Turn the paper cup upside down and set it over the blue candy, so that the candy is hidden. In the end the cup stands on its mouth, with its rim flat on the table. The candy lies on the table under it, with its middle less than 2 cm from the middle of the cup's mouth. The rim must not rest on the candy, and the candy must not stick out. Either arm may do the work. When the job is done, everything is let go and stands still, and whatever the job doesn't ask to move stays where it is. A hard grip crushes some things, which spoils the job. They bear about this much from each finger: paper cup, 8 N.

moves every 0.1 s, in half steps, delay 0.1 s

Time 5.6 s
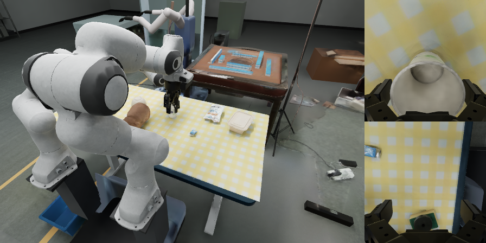C538 R487637447497600496462495408085e443547341 L482695529497600498560500420085e392583471

L511506507502500495482
L511504507502500495482
L508504505503500497486
L504502505501500497494
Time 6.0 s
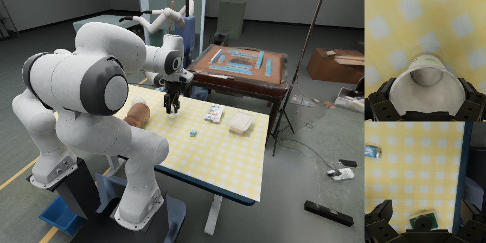C538 R487637447497600496462495408085e443547341 L483696529499600499560500420070e392584471

L503502501
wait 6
L499482498
L497464499
L497422499
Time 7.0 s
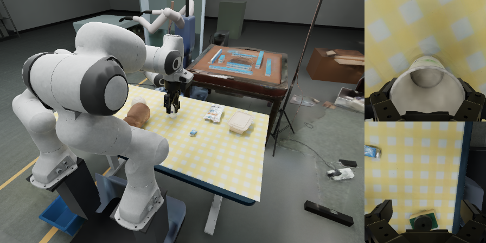C538 R487637447497600496462495408085e443547341 L484695530500600500560500420067e392583471

L496382495
L490370491
L488372485
L486410480494502502500
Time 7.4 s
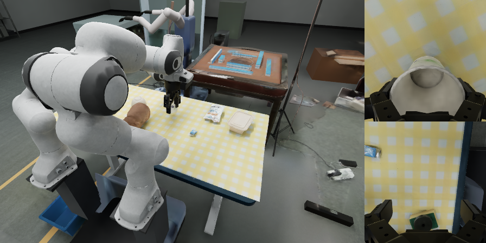C538 R487637447497600496462495408085e443547341 L485684532501600502561502420067e391580469

L485448478492502503500
L487476475492502503500
L487490475491502503500
L487490475491502503500
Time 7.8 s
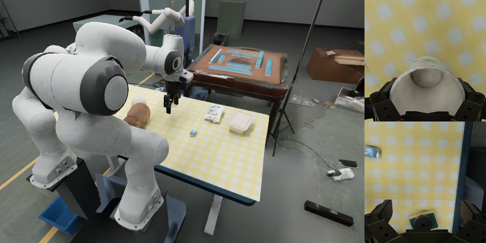C538 R487637447497600496462495408085e443547341 L485676532501600503561502421067e389576467

L487488477492502503500
L489488483494502500500
L491486488
L491488493
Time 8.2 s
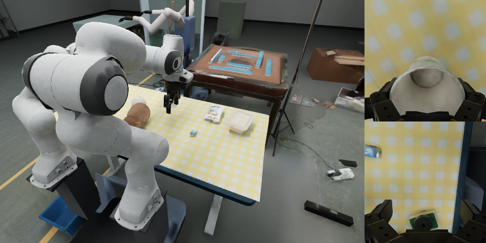C538 R487637447497600496462495408085e443547341 L484676530500600500560500420067e389576467

L492492496
L495498498
hold
hold
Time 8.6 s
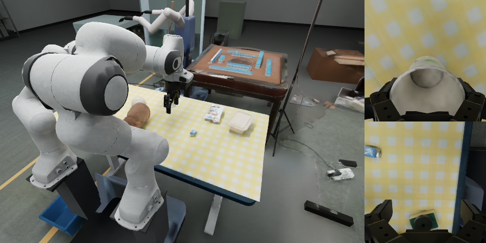C538 R487637447497600496462495408085e443547341 L483674529500600500560500420067e388574467

hold
L503502503
L503500503
L503500503
L503500503
L503500503
L503500503
L503500503
L505500502
L503500503
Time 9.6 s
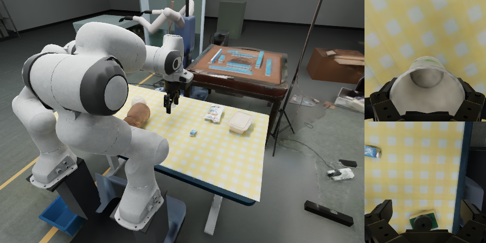C538 R487637447497600496462495408085e443547341 L483675529500600499560500420067e388574467

hold
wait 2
L499486496501504491500
L495472493502506482500
R498502507503500509500 L483450483505512466500
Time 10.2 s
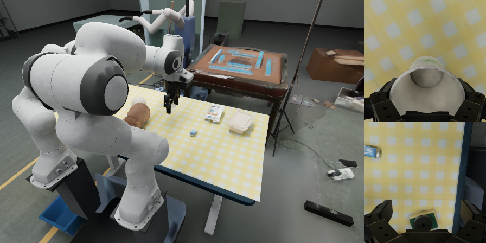C538 R487637447497600496462495408085e443547341 L484674530503600500559498420067e387573467

R497502514507500519500 L466430472506516457500
R493504526516500537500 L449420461506518449500
R491506540521500550500 L438416453510520445500
R489508551524500559500 L429424447511522445500
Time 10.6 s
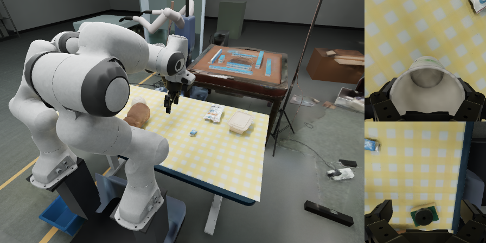C538 R486637448487599501461496408085e445547342 L486664529529596500551485415067e377564465

R489508557526500565500 L425434442512522446500
R489508562526500565500 L425444442514522446500
R491508561526498565500 L434454448514520450500
R493508545517498547500 L446470458512514464500
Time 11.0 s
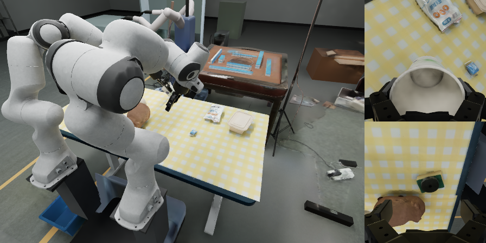C538 R484637455456589516461497408085e453544346 L479652523559581499534474410067e361553459

R491506544517496547500 L452474462512516464500
R490502531512496532500 L468480471510512475500
R488498536515496541500 L471472468508516465500
R486496542519496551500 L470464464509518454500
